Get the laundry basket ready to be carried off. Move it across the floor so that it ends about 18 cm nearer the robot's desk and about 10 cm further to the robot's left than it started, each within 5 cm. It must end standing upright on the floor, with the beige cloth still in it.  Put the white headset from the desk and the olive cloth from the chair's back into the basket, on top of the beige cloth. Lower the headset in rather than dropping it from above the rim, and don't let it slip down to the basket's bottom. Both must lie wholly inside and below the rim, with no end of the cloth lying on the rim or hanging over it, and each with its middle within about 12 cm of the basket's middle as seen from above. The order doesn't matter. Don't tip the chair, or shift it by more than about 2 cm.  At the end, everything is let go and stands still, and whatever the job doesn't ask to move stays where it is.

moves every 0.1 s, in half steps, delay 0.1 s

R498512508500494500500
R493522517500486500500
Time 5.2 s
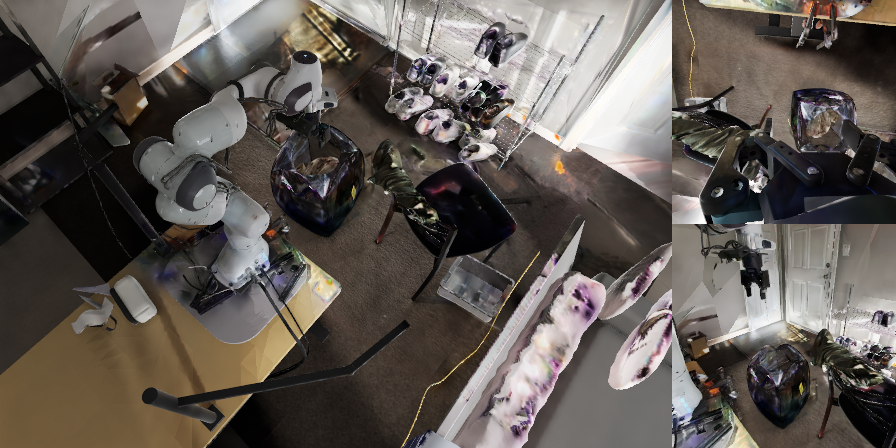C561 R478792491500600496418503557088e404708400

R486548536501470503500
R478572552501458503500
R469602568500442504500
R464620581501432505500
R460632588500426507500
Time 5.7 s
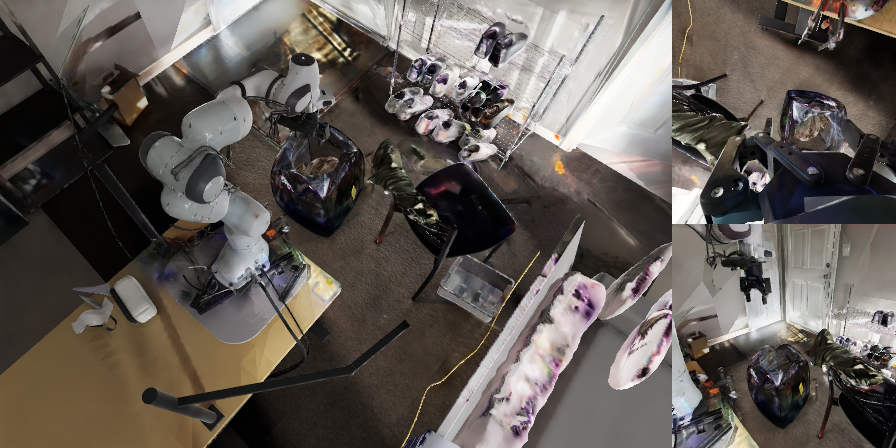C561 R474803500501600496406502534088e410706406

R459636589500424507500
R459636592499422509500
R461634593499422509500
R461634593499422509500
R464632597499422509500
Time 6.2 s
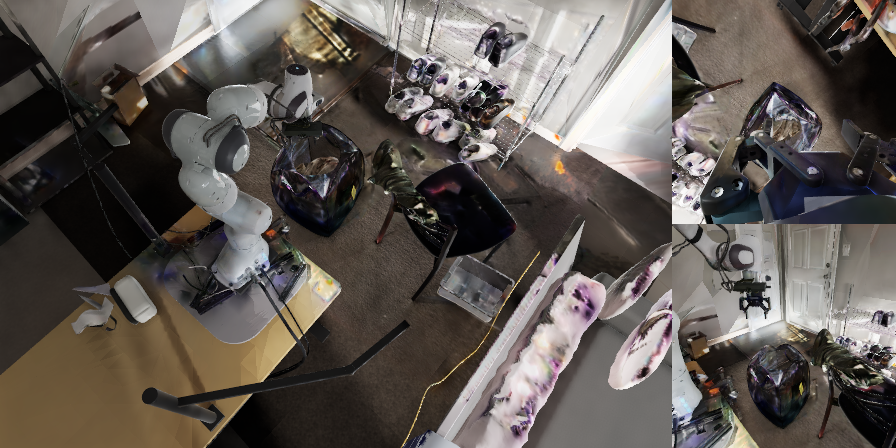C561 R466828515499600495401499486088e422704424

R466630601500422507500
R467630603500420507500
R466638605499422509500
R464646604499422509500
R468660597499430509500
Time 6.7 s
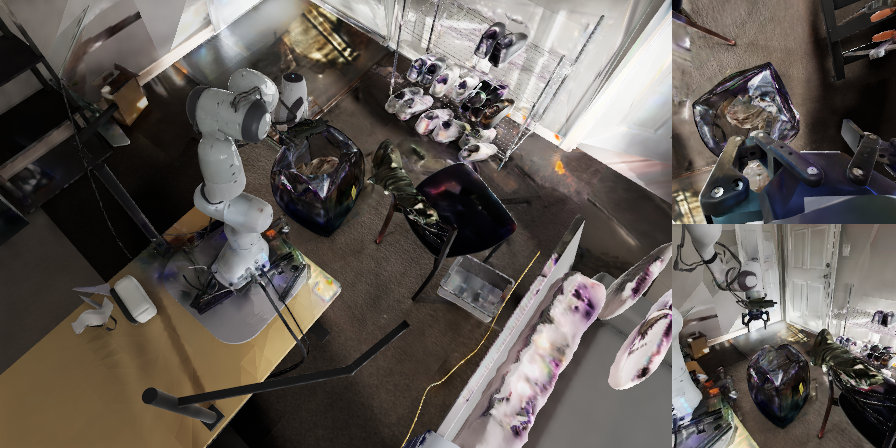C561 R459851532498600494420495440088e431710450

R471674588500436507500
R479684571501450505500
R487688557501460503500
R494670541499472502500
R498652531500482500500
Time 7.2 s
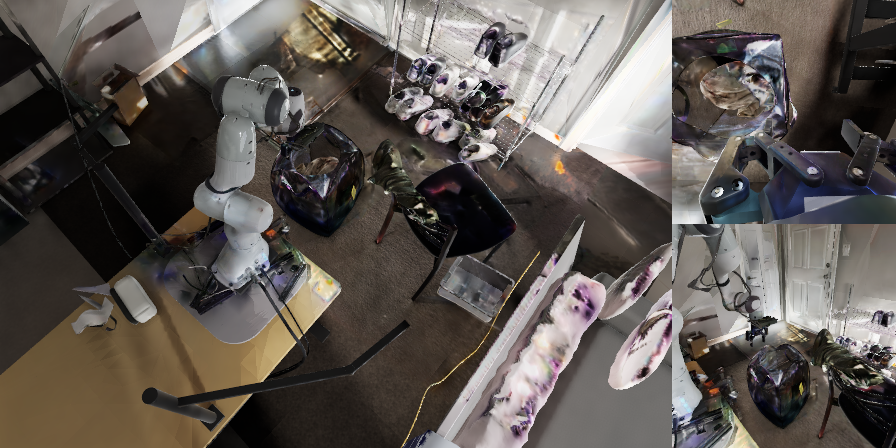C561 R454882542496600493442492419088e439726474

R502612524500488500500
R503580518503492499500
R505544515501494498500
R506518510
R508504507
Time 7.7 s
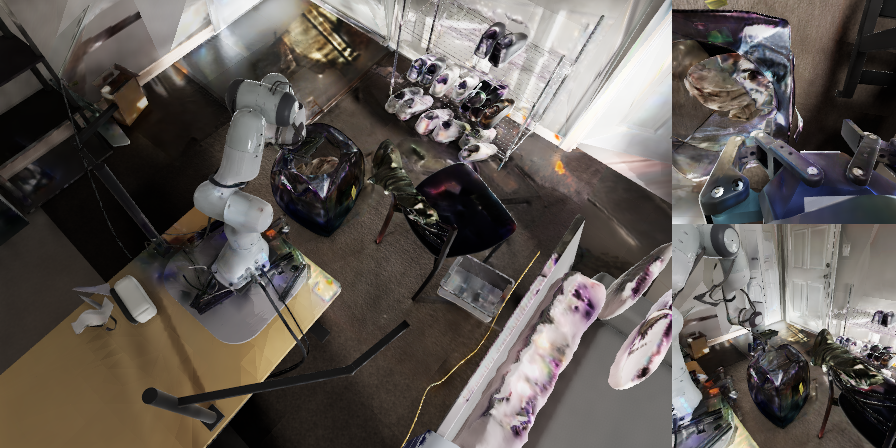C561 R454898544496600493445492417088e443738484

R507498504
R504498500
R504500498
R502500497
R502500497
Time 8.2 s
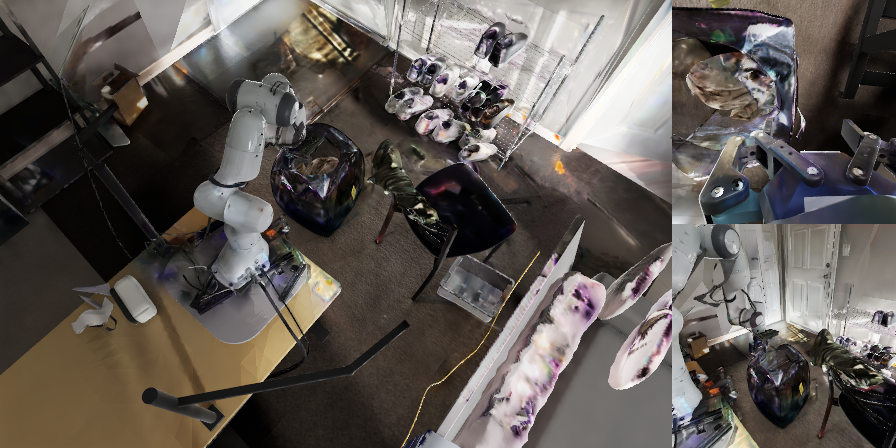C561 R454898545496600493446492416088e443739485

hold
hold
hold
hold
hold
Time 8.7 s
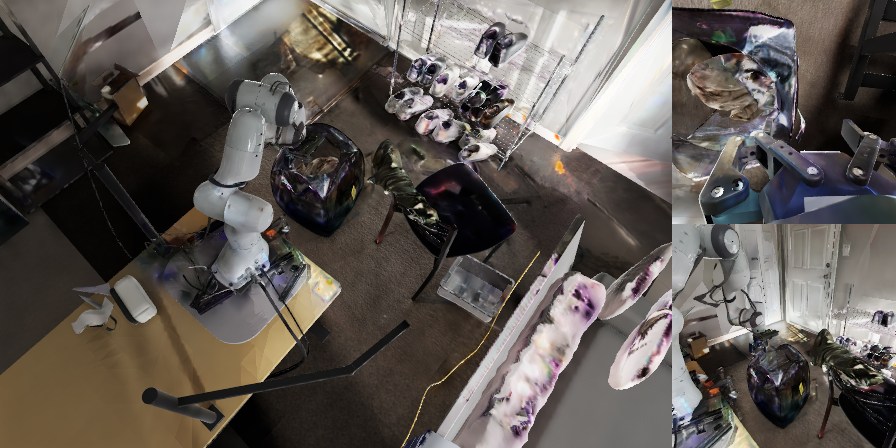C561 R455898545497600493446492416088e443740486

R501514498
R502530497
R503562495502502501491
R505590496502502501491
R505610499502502501490
R507618504
R506614510
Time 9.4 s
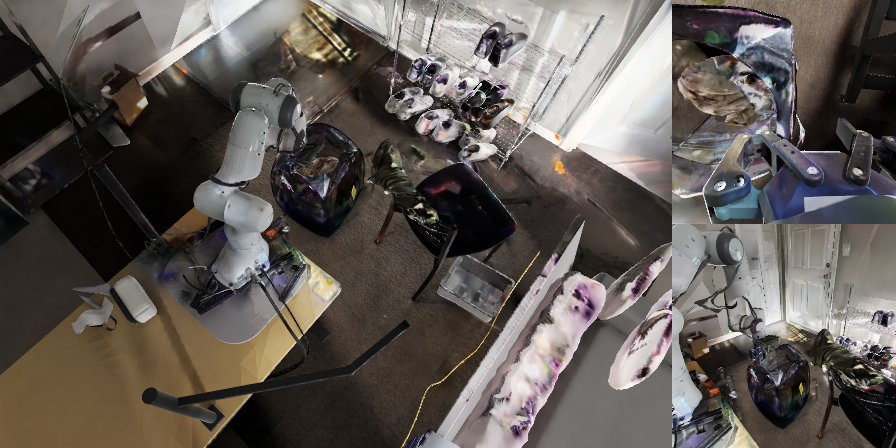C561 R455911542497600493446492416075e445748489

R505606515
R504594516
R504588516
R504574516
R502562515
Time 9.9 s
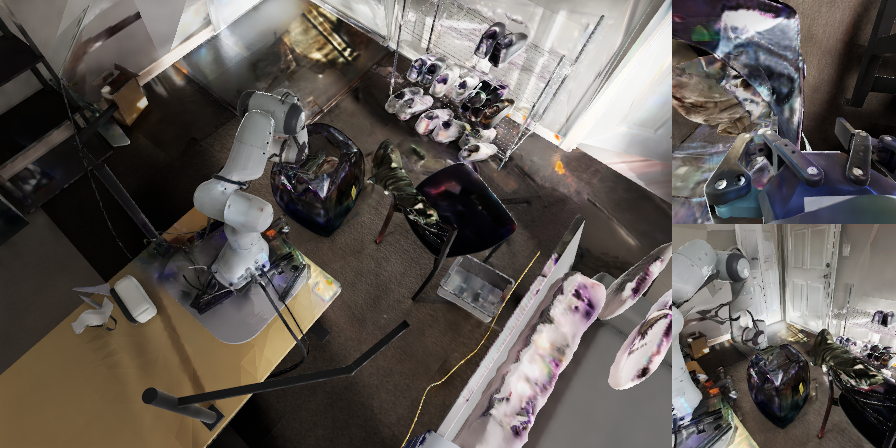C561 R455928542496600493446492416075e447762495

R502542515
R502526513
R502514513
R501508510
R499506509
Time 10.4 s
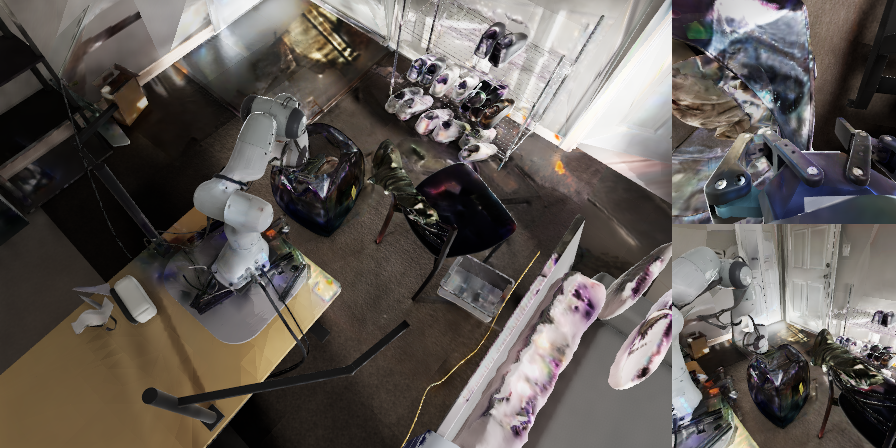C561 R456932543496600493446492416075e448767496

R499506506
R500506504
R498506503
R499504502
hold
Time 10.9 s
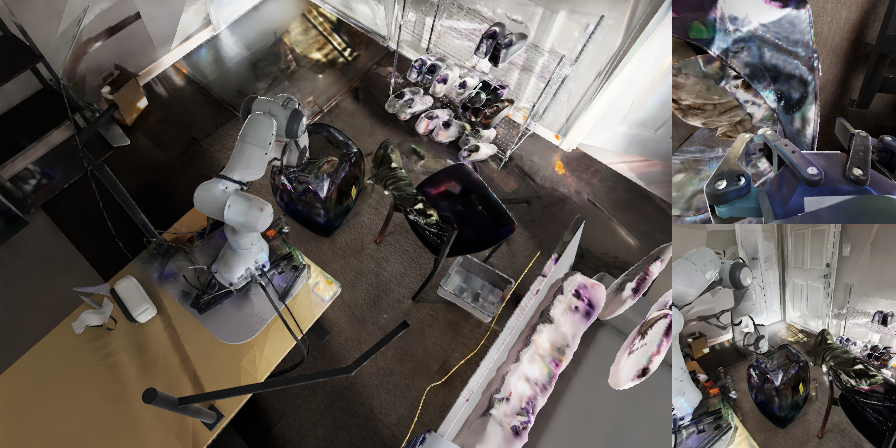C561 R456933544496600494446493416075e448767496

hold
hold
hold
R498498499500502500460
R498498499500500500460
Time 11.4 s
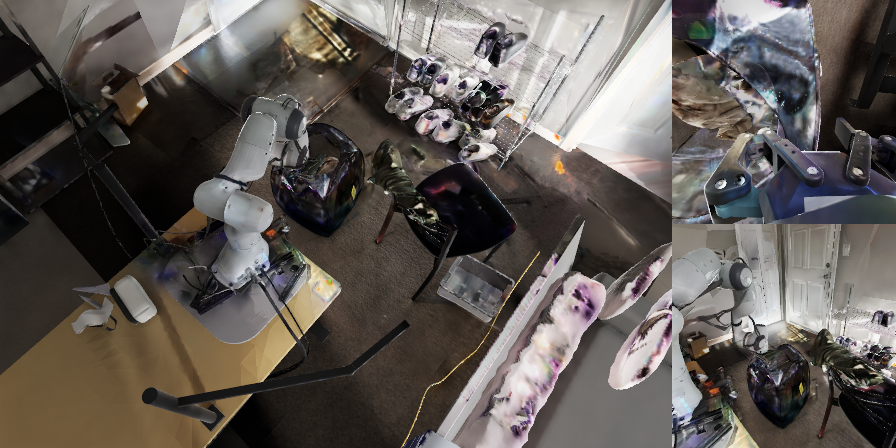C561 R456933544497600494445493417071e448768496

R498498499500500500460
R498498499500500500460
R498498499500500500460
R498498499500500500460
R498498499500500500468
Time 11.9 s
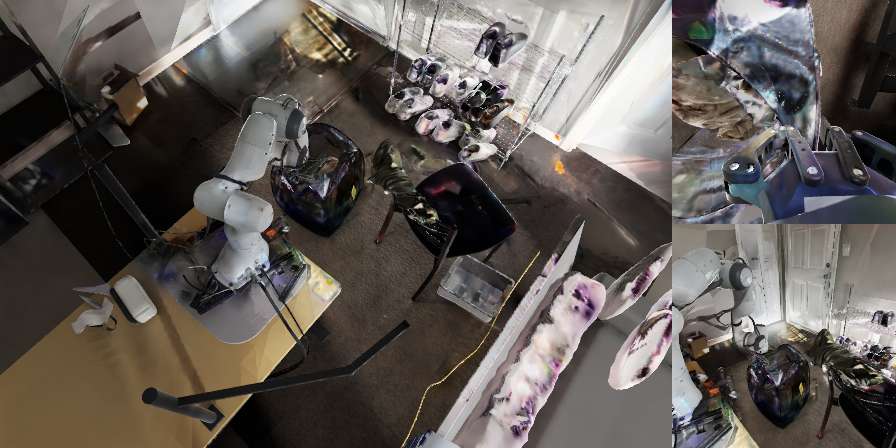C561 R456933544497600494445493417017e448768496

R498498499500500500478
R499498497500500500488
R499498497500500500494
R499498497500500500494
R499498497500500500494
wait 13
R498486499496500502494
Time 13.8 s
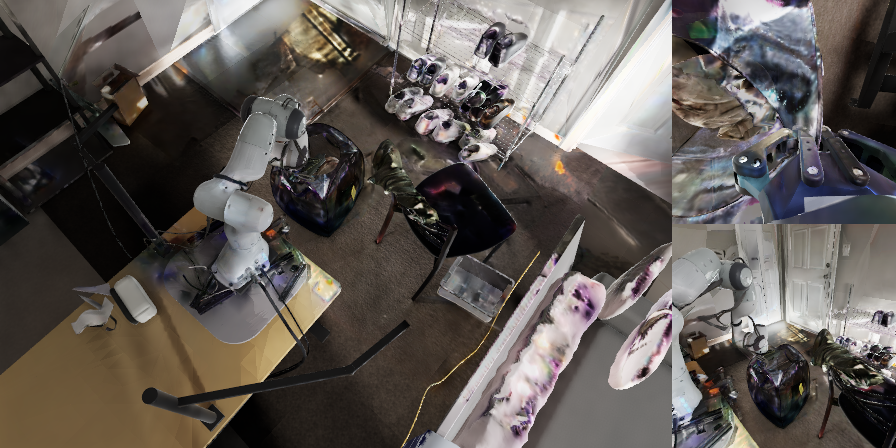C561 R456933544497600494445493417006e447767496

R498474499492500505494
R477464503490500506494
R458454508487500506494
R437444516487500506494
R425438521487500506494
R412440515490498506494
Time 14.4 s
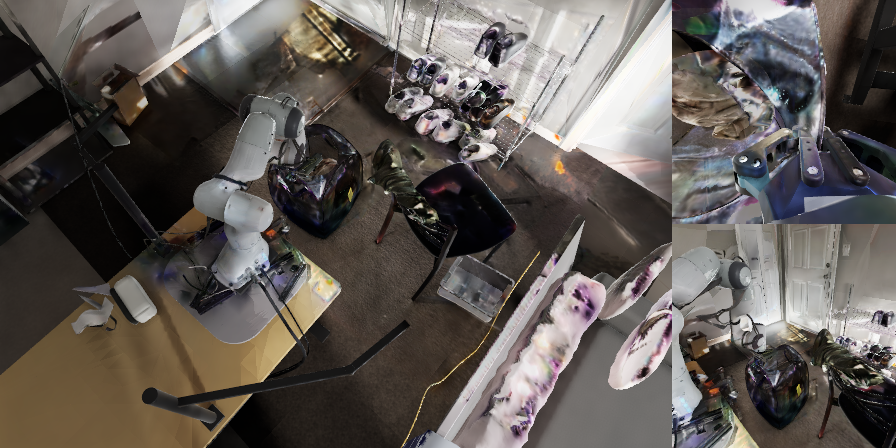C561 R447930544494599489445487418005e444765497

R404444508492498505494
R398452500495498504494
R395456493
R392460490
R392464487
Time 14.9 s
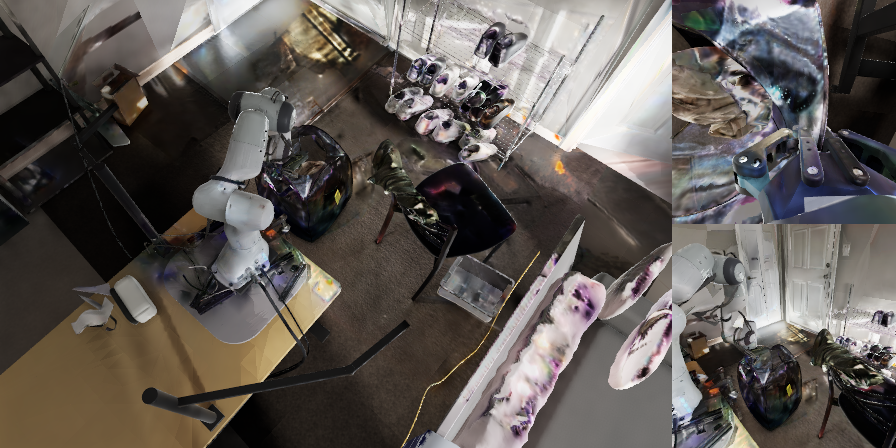C561 R429928541493599485445484418006e436762498

R390466486
R389466488
R395472485
R401476483503496502494
R426490475507496500494
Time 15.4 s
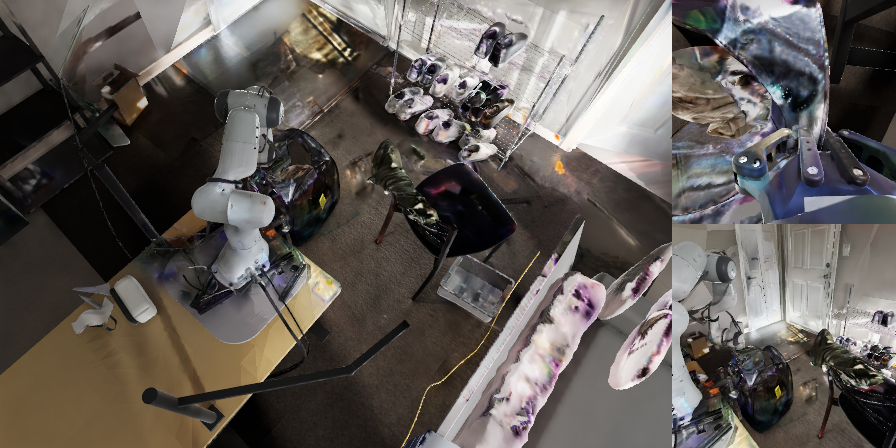C561 R411928535493599486445484418006e426761499

R447502468511496497494
R470510468512498495494
R484518472513498494494
R494516487513498494494
R497512498512500495494
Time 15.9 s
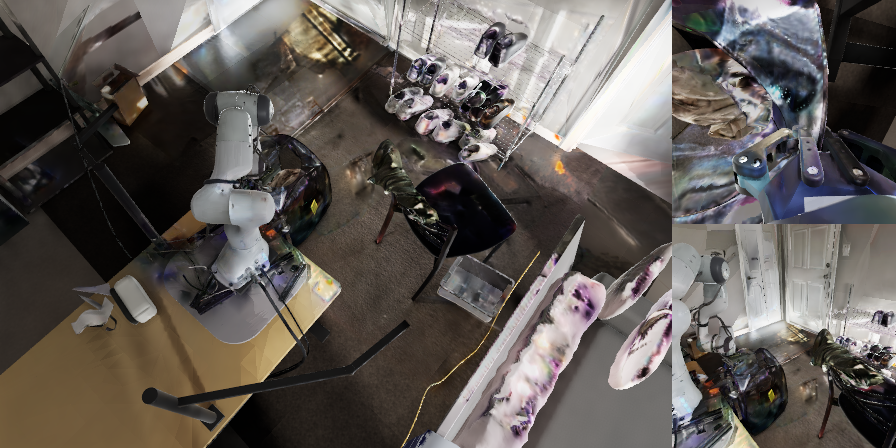C561 R405932525496599490445489417006e419762500

R499502513509500496494
R497498521505498499494
R496498523
R496498523
R496498523
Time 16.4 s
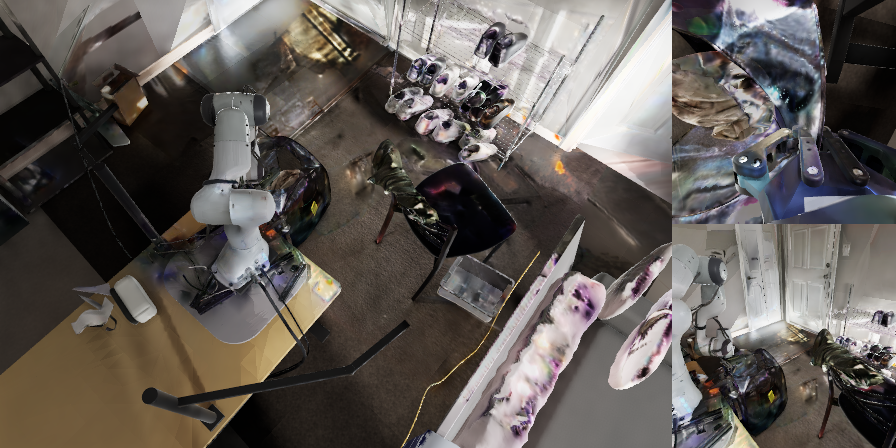C561 R405933524496600492445491417006e417763500

R496498523
R496498523
R496498523
R498498522
R498500522
R499500521
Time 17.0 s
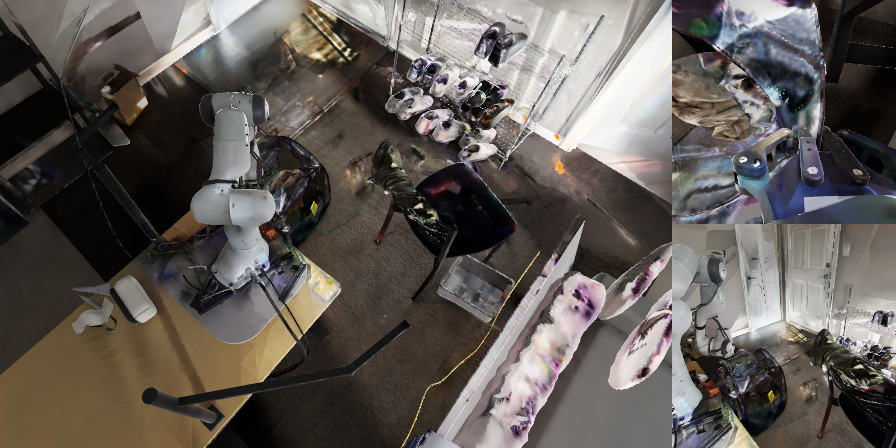C561 R405932524497600492444491417006e416763500

R499500521
R499500521
R499500521504498500540
R499500518503498499540
R501500510502500501540
R507504492498502499540
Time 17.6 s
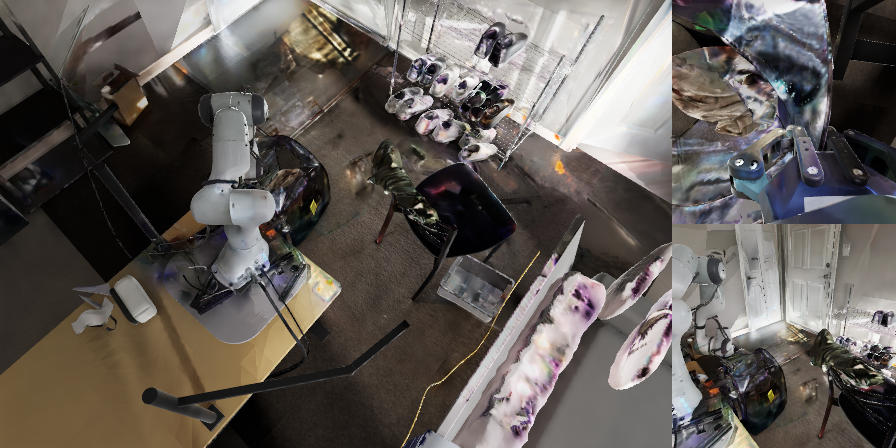C561 R403931530496600496446494416026e415763500

R511508478496502500540
R510508471494502499534
R507508472493502500525
R503508476495502501515
R500506484496502500506
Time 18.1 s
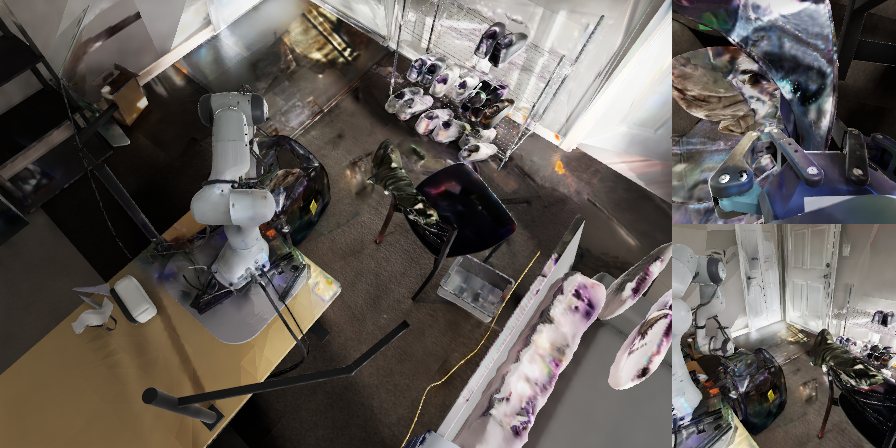C561 R405932528497600494446494416070e415763500

R501504491
hold
hold
hold
hold
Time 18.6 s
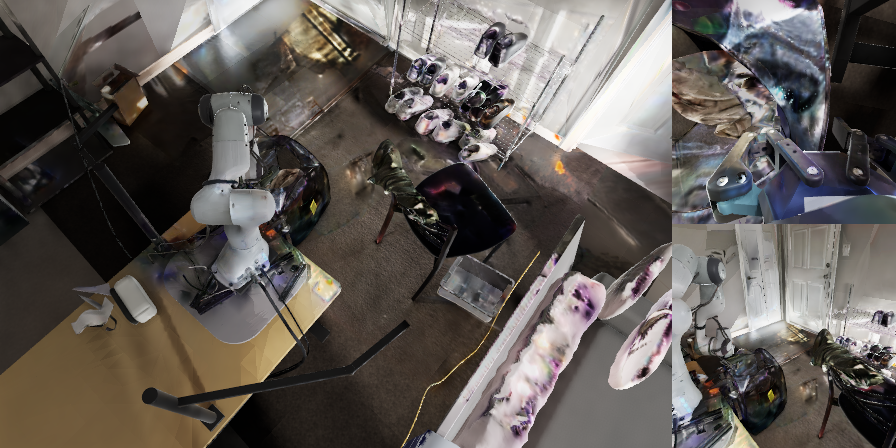C561 R405932526497600493446493416069e415761500

R498500503
R498500503
R499482506
R499464506
R500424507500502500505
R502388508499500502505
R502342504499500502509
R504308500499500502505
R502286497500500500507
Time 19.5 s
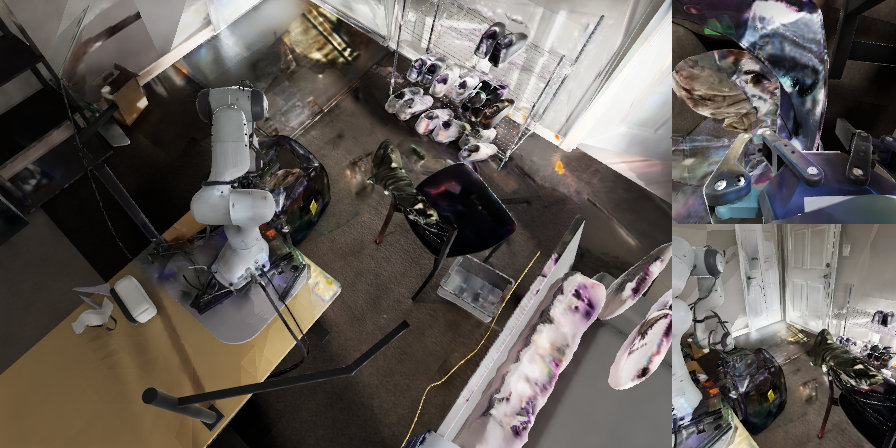C561 R405918531497600494445493417080e417749494

R499276490
R493276489500498500506
R488278488
R483284490503500499500
R481288493
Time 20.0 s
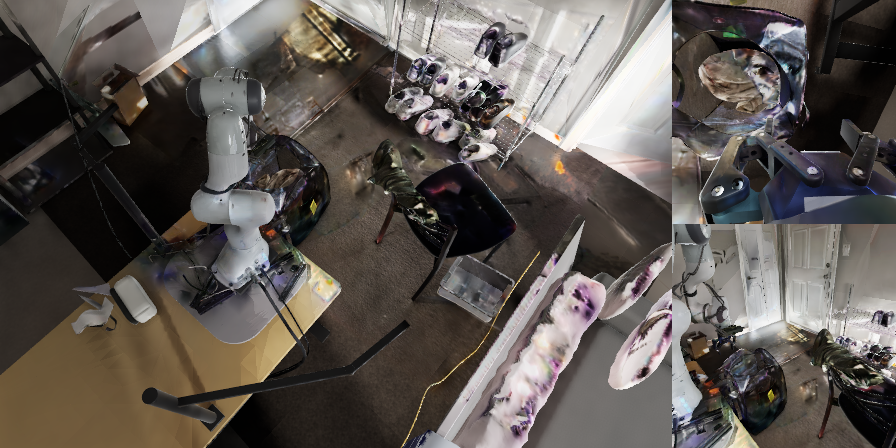C561 R404881534496600493445492417086e419723473

R474292496504502498500
R469296498504502498500
R466298503506504497500
R463302508506504497500
R461302514506504497500
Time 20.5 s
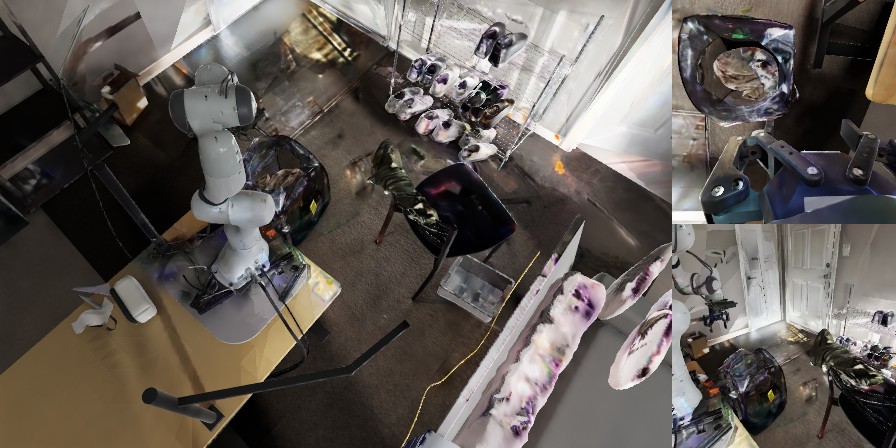C561 R397841536497600494444494418086e418707446

R458304519505504499500
R456304523505504499500
R455306525505504499500
R451308524505504499500
R447310522505504499500
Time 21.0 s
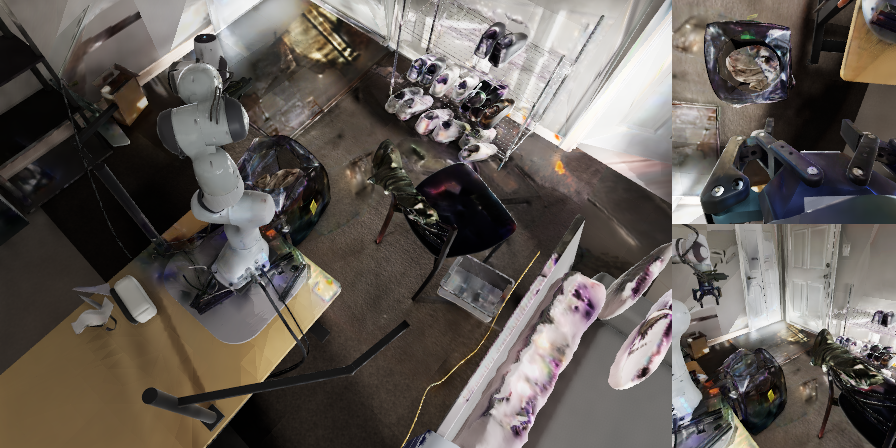C561 R391809539499600496442496419086e416704431

R441314516505504499500
R437316512504504500500
R430318500504504500500
R425320493504504500500
R418328477504506500500
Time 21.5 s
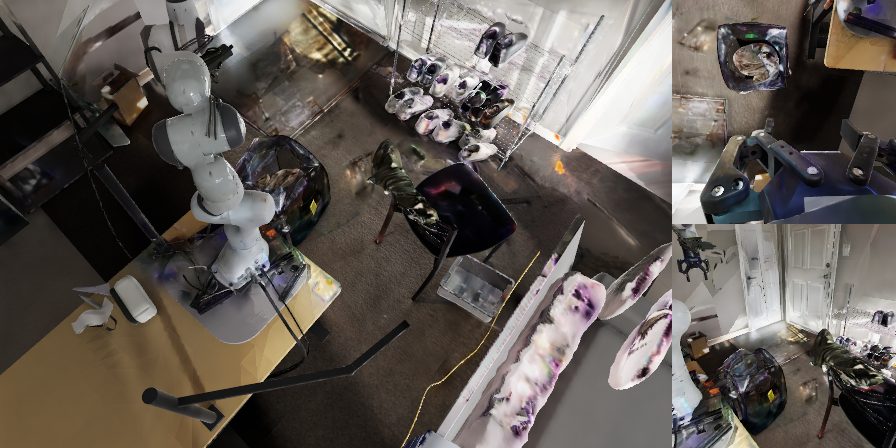C561 R381775538500600497441498419086e415703424

R411334466504506500500
R404348446504508500500
R398358433504508500500
R392376415503508502500
R390390403503508502500
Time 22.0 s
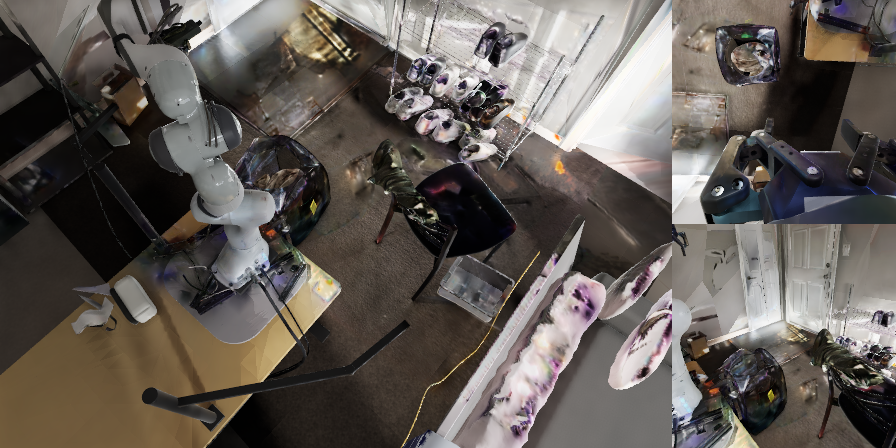C561 R361745523501600498438499422086e413703419

R390410391503508502500
R391424382503508502500
R392438376503508502500
R394448370503508502500
R396454366503510502500
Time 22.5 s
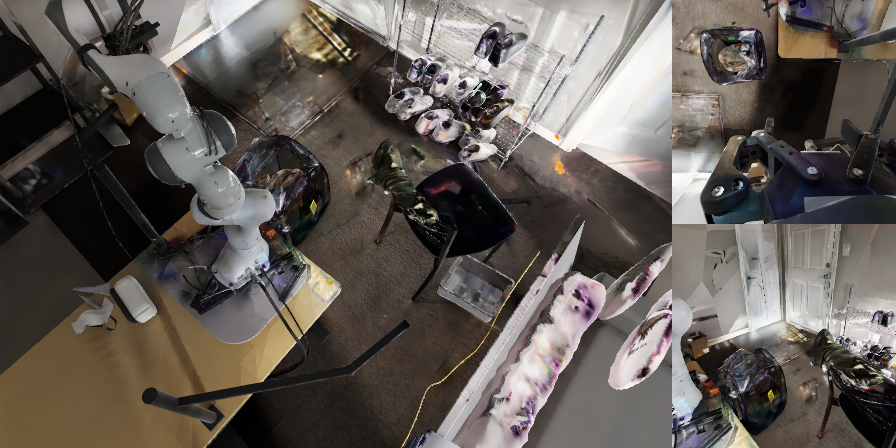C561 R343734500501600499436500424086e411704413

R398456365503510502500
R406458361502510504500
R413460356502510504500
R429466349502510504500
R439470343502510504500
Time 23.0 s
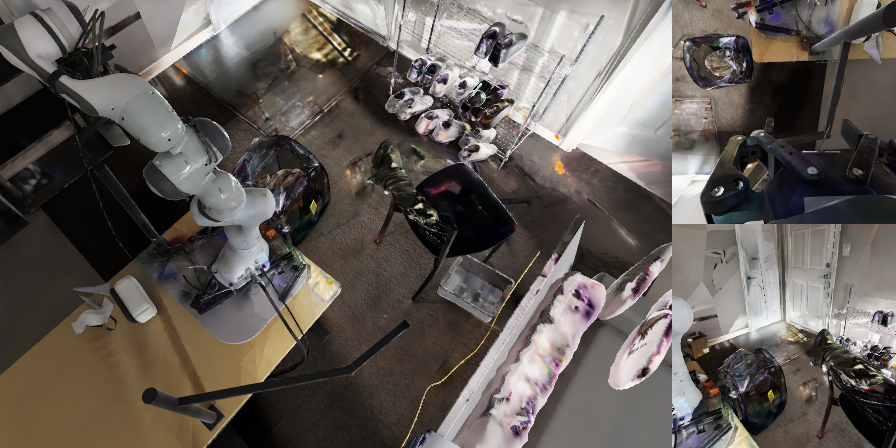C561 R325728470502600499432500426086e411705405

R457476337502510504500
R468480335502510504500
R485488333502510504500
R498494331504510505500
R511504332504512505500
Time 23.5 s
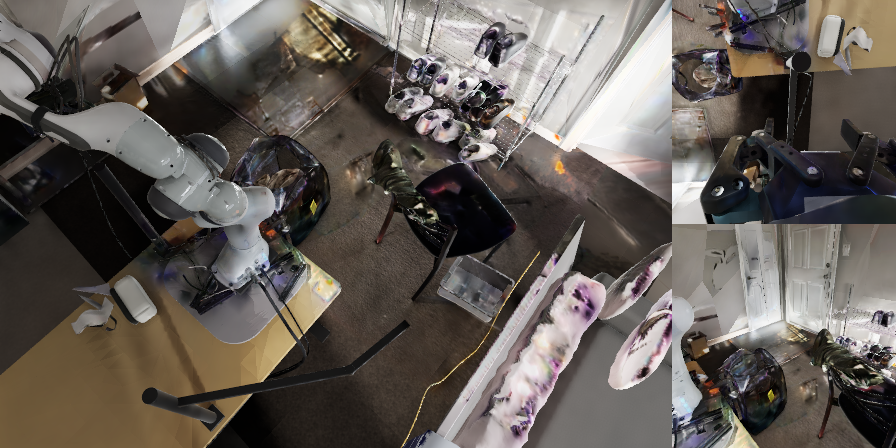C561 R319725436502600498430500429086e413709393

R522512334505512503500
R527530337505512503500
R527542340504512505500
R524568349504512505500
R523588358506512506500
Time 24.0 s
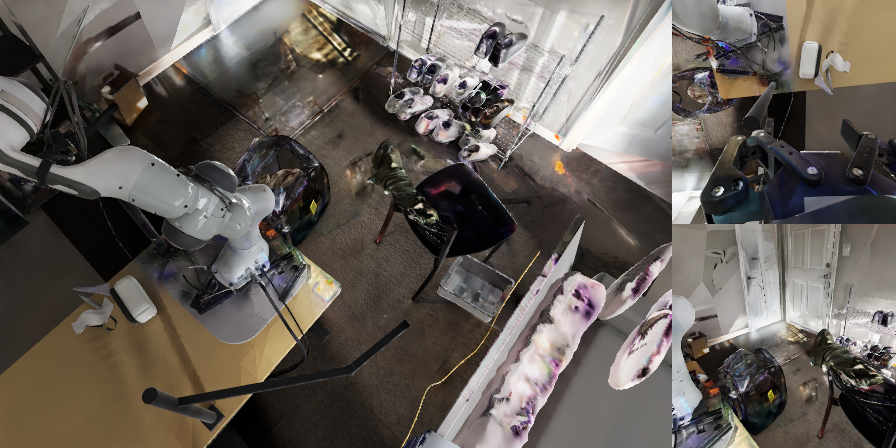C561 R324731398503600498427501432086e422718376

R517618380506510506500
R512638400505510508500
R500660433506510510500
R495674457505508512500
R490684482504508514500
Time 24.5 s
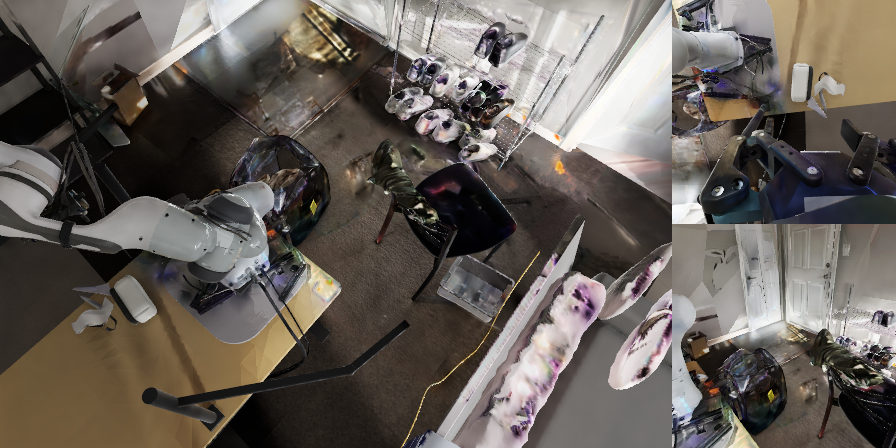C561 R328758377506600498425503434086e432730363

R488688500504506514500
R487688511504506514500
R486688515505502515500
R485684517505500515500
R485682517505498515500
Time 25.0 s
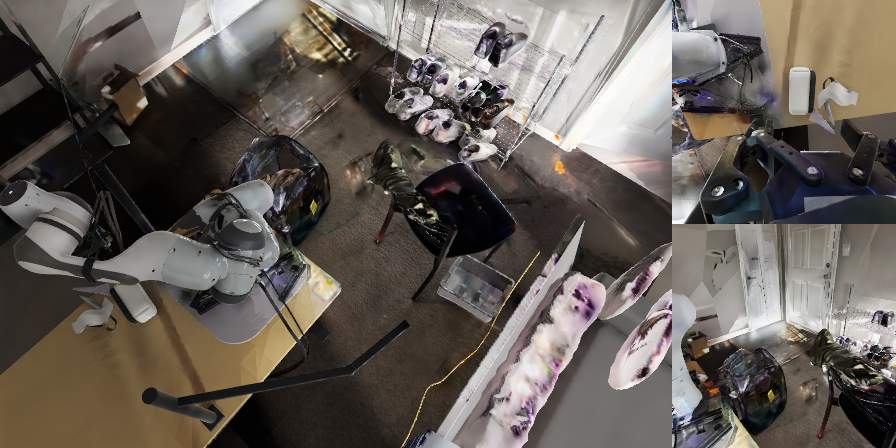C561 R328791375506600497423503436086e439742355

R486678515506498513500
R486676515506498513500
R486654512506496513500
R484634511506496513500
R483594509506494513500
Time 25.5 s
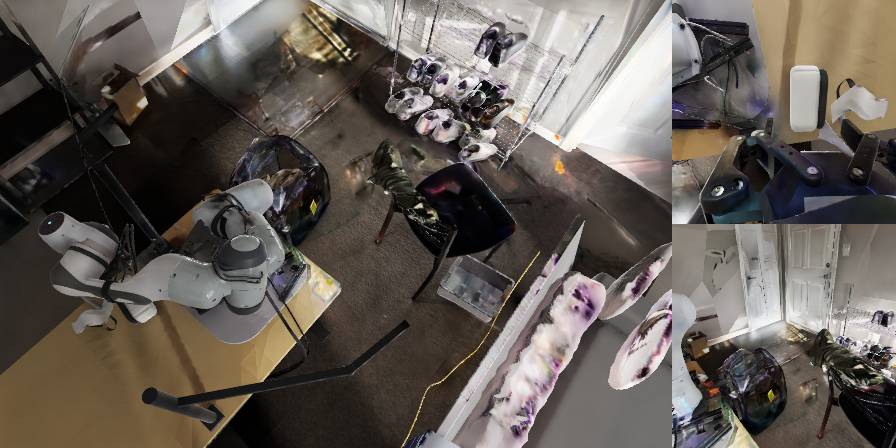C561 R328827376505600498422503438086e442751351

R483564506505494512500
R482530503505494512500
R481508500503494511500
R479498499503494511500
R480494498503494511500
